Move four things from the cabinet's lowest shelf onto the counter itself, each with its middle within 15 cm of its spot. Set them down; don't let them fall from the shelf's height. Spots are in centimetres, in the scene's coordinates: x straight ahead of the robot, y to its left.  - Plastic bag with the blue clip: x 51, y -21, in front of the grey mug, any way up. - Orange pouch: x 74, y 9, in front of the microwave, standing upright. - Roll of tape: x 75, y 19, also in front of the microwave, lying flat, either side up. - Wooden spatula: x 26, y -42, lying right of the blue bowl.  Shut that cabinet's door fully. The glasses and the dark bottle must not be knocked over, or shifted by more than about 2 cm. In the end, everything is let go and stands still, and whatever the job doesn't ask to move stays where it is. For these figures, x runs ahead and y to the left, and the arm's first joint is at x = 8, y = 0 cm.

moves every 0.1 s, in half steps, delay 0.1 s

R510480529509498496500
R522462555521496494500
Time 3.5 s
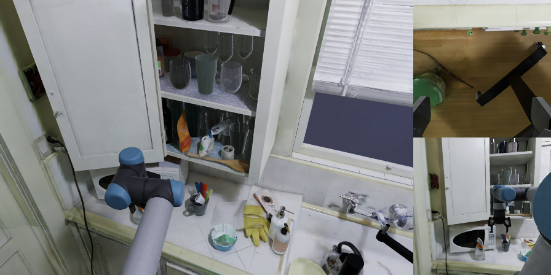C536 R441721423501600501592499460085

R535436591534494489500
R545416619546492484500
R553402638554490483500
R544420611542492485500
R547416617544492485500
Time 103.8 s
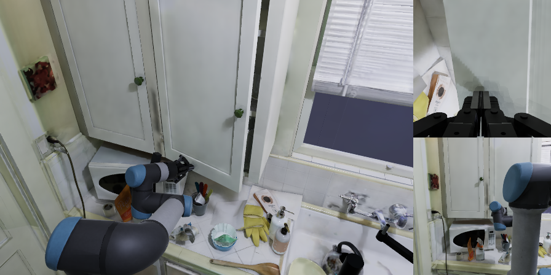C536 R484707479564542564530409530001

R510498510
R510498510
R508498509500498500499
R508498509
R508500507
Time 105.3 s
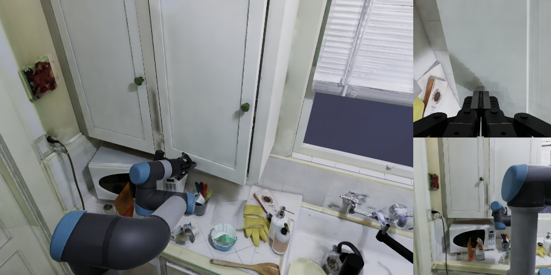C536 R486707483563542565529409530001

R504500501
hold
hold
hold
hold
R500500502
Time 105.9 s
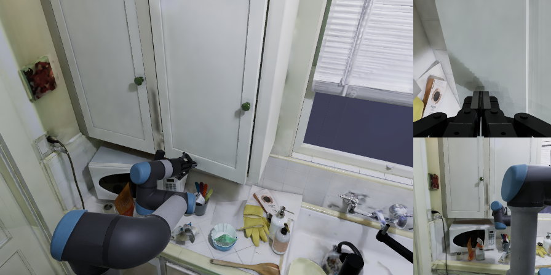C536 R487707484563542565530409530001

R501500504
R501500504
R501500506
R501500506
R501500506
R501500506
R501500506
R501500506
R501500506
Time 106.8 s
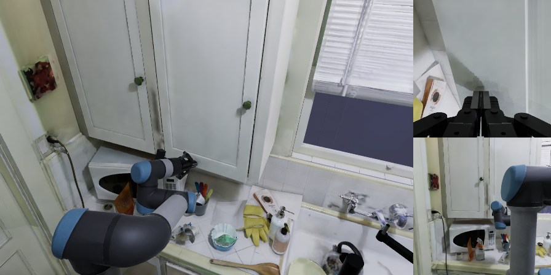C536 R488707485563542565530409530001

R501500506
R501500506
R501500506
R501500506
R501500506
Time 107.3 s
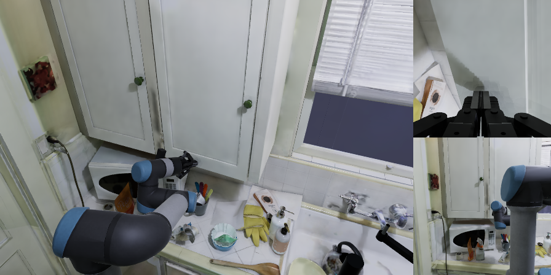C536 R488707486563542565530409530001

R501500506
R502500508
R500500500
hold
R500500498
R497500496
R497500496
R495500495
R497500495
R480482473500500500526
R466464454500500500526
R446440427500500500540
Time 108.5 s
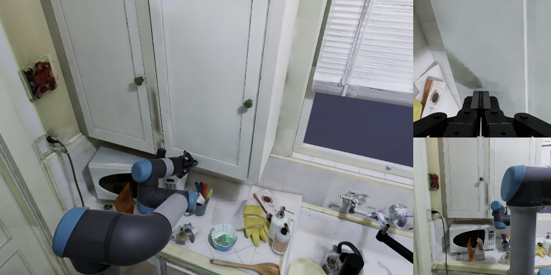C536 R488707485563542565530409530002

R430422408500500500540
R432422408500500500540
R435428413500500500540
R454448436500500500540
R468468456500500500540
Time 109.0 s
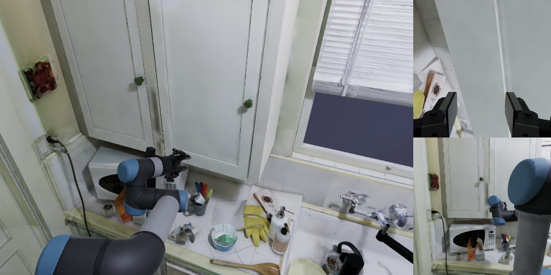C536 R479696474563542565530409530048

R482482473500500500530
R489492484500500500517
R494498491500500500505
R496500493
R497500495
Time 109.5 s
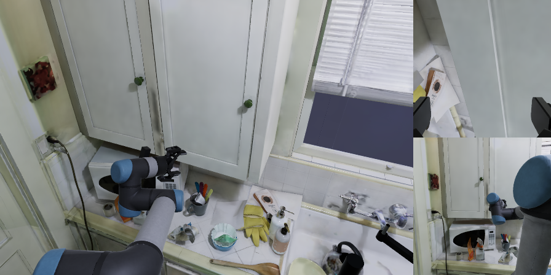C536 R476693470564542565530409530085

hold
hold
hold
hold
hold
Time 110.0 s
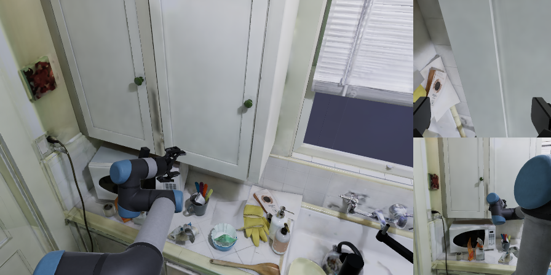C536 R476693469564542565530409530085

hold
hold
hold
hold
hold
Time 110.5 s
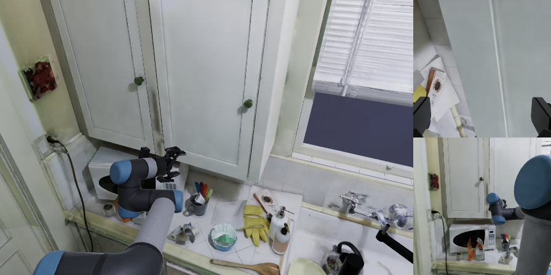C536 R476693469564542565530409530085

hold
hold
hold
hold
hold
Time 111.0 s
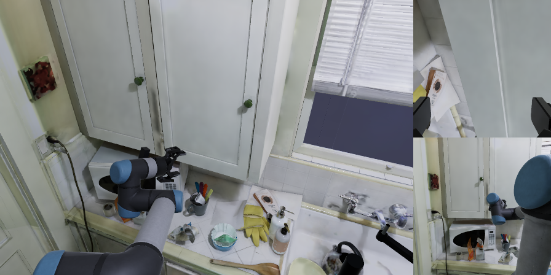C536 R476693469564542565530409530085

done
